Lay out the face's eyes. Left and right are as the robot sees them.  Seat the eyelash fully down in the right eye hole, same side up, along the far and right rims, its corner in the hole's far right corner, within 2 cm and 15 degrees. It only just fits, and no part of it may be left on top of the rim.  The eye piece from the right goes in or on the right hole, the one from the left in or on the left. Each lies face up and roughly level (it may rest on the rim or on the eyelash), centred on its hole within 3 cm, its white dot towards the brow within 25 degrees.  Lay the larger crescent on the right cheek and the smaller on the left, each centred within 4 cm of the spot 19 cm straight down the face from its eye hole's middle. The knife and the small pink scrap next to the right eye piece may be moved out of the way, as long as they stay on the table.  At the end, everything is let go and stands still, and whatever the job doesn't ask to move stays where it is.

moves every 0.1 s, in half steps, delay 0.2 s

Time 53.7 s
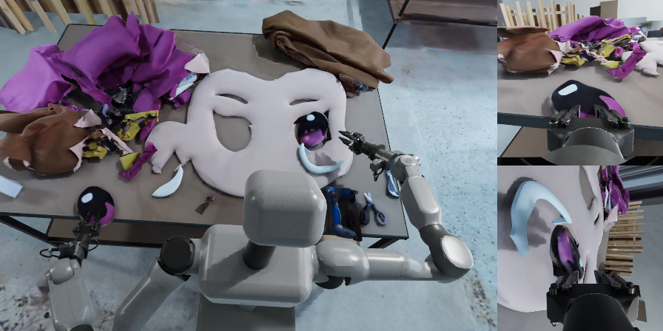C560 R609765445444538574477408530034e653721298 L353793366495539592600500505031e407726234

L499502497
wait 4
L502482492501502512529
L501462485500504522529
L509450464496506527521
L516444450491508531506
L513460455491506522500
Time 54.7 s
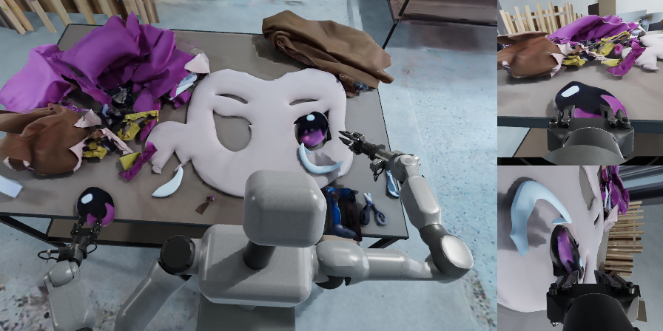C560 R609765445444538574477408530034e653721298 L352790362493541591599510504056e410723232

L512474475494504513500
L512484481495504511500
L509484478495504511500e530502484
L509484478495502511500e533510483
L509482482496502509500
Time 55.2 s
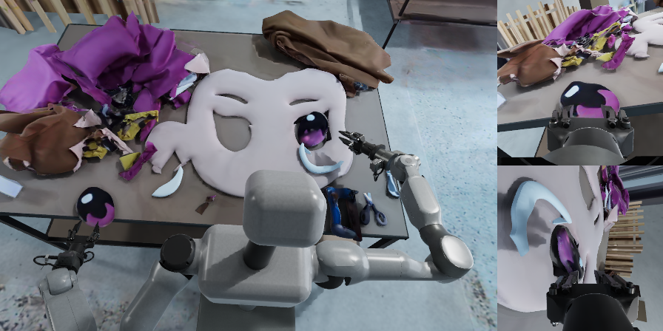C560 R609765445444538574477408530034e653721298 L354784351489547588597526499059e419714226

L510486494497502505500
L507490490496504513500
L507492481491508522500e529506487
L509490482492508521500e529512487
L506492492495508524500
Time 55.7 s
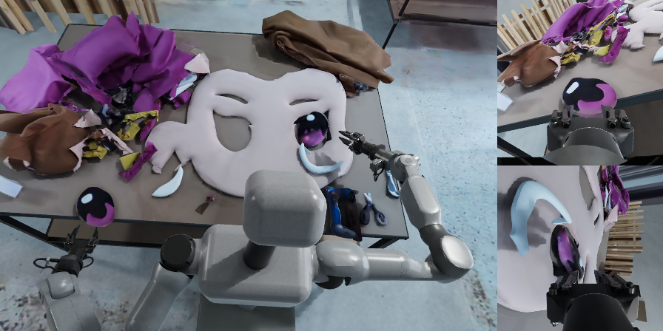C560 R609765445444538574477408530034e653721298 L355782345485551585593536495059e425713223

L508498493492512530500
L509502496493514532500
L507506499495516533500e519518494
L509510504497516532500e517528493
L506510510502516532500
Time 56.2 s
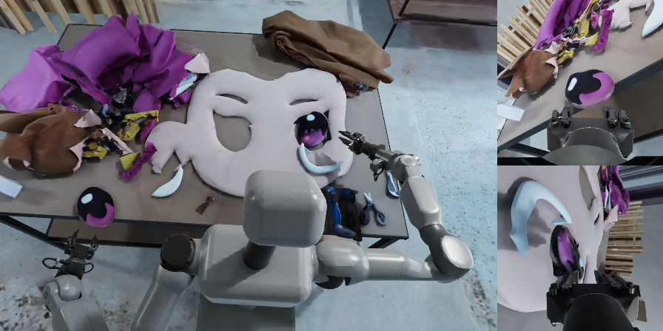C560 R609765445444538574477408530034e653721298 L355783340478554581579558483059e432714221

L508512511505518531500
L505514512505516530500
L502518510507516530500e504524500
L504518511509516531500e502526501
L505522507510516529500
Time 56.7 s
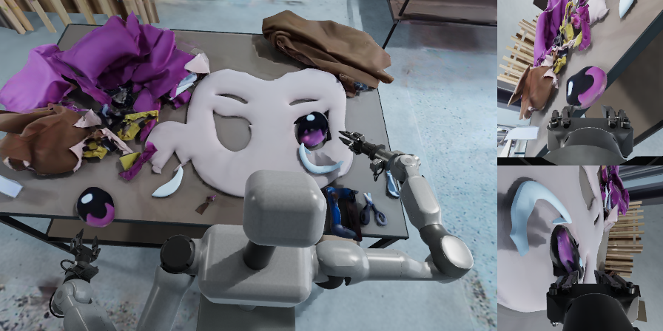C560 R609765445444538574477408530034e653721298 L355786341475546585555579473059e436722220

L505518507513516527500
L502518505516516526500
L502518505518516527500e493540510
L501520503520514528500e483528512
L504524502518516527500
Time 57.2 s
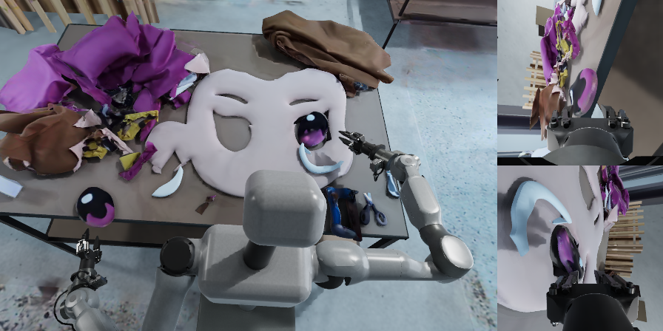C560 R609765445444538574477408530034e653721298 L356791343477530593526594476059e438734221

L500518513513512518500
L495508524509506509500e460502514
L497500528507506508500e447478512
L502508523504506506500
L499508520504504504500
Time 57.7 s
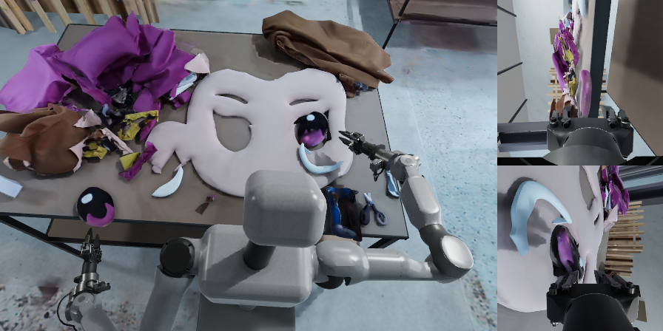C560 R609765445444538574477408530034e653721298 L355794345482515597506599486059e433740224

L501502516e469486509
L499498515e462472508
L501502516
L500498518
L500498518
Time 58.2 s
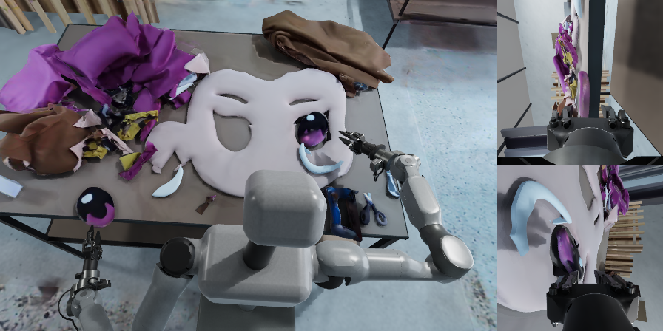C560 R609765445444538574477408530034e653721298 L355796349484512598502599488059e425737226

L500496518e480490508
L501496516e479486507
L504496515
L502496514
L504496515
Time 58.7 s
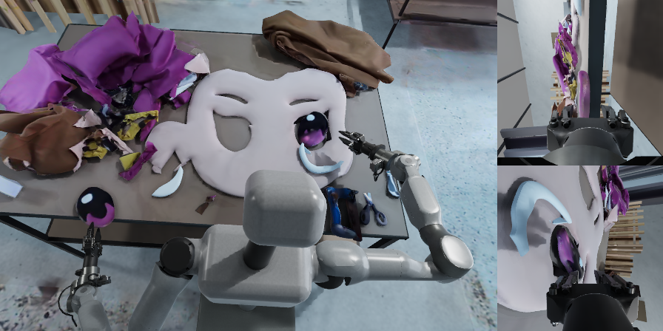C560 R609765445444538574477408530034e653721298 L354796352484512598502599488059e421735227

L501496516
L503496517
L503494517e483494507
L503494517e483492507
L503496517
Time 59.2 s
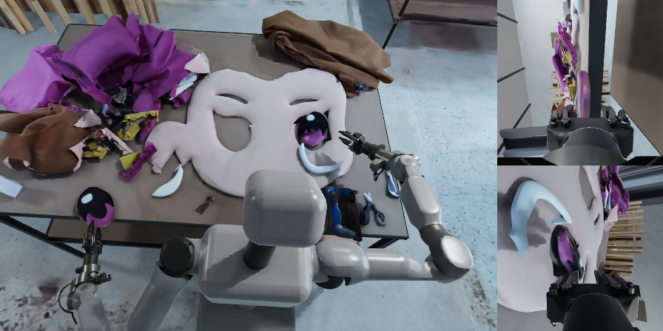C560 R609765445444538574477408530034e653721298 L354796354484513598502599488059e420735228

L502496514
L502496510
L503496508
L503496508
L503496508
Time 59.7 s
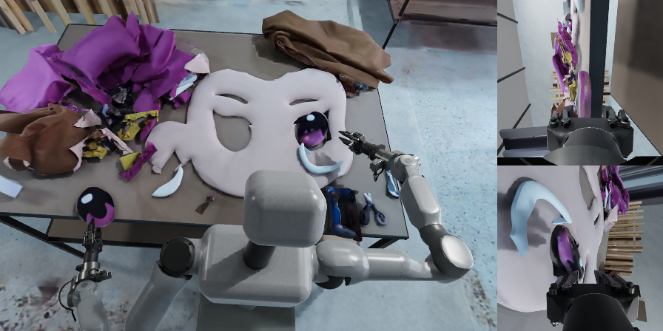C560 R609765445444538574477408530034e653721298 L354796356484513598502599487059e418735229

L502496505
L503498504
hold
L502498501500500500460
L500500500500500500460
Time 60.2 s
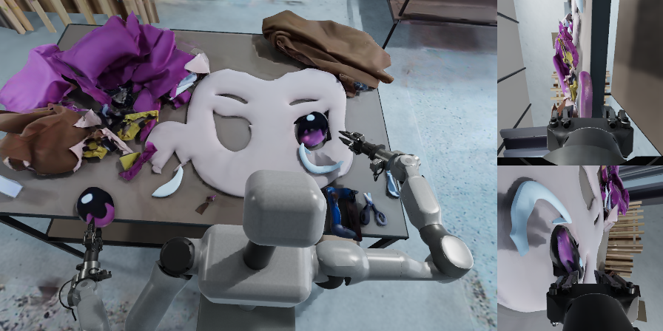C560 R609765445444538574477408530034e653721298 L354795356484512598502599488059e418735229

L500500500500500500460
L498500499500500500470
L498500499500500500482
L499504497497500501485
L499504497497500501485
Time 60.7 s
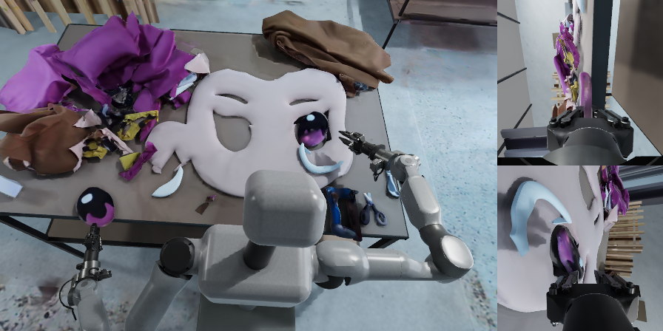C560 R609765445444538574477408530034e653721298 L354795357484512598502599489016e418735229

L499502497500500500485
hold
L501504498
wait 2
L501472498
L500440500
L516410512499504502490
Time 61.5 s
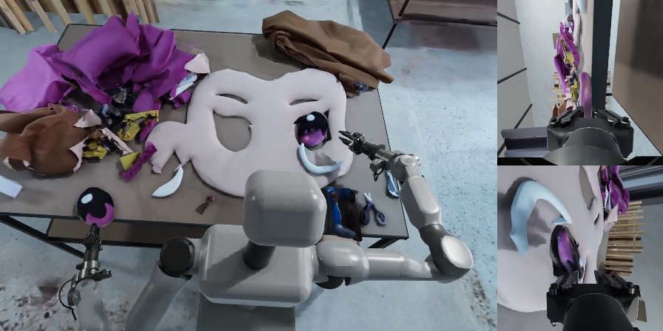C560 R609765445444538574477408530034e653721298 L354794357484512598502599488015e418734229

L533402528499508502488
L559404547499514502488
L574416557496518503488
L582418563496520503490e488450505
L583418566497520501490
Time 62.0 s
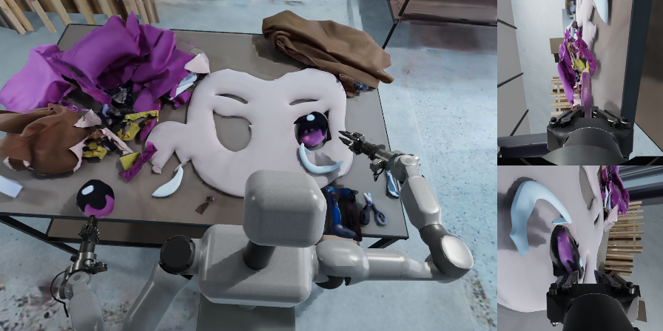C560 R609765445444538574477408530034e653721298 L361777361489516598501599484013e419721227

L583420566497520501490
L584422564498520504490
L583422562498520504490e490502506
L585422562496520503490e486516506
L576422558499518502490
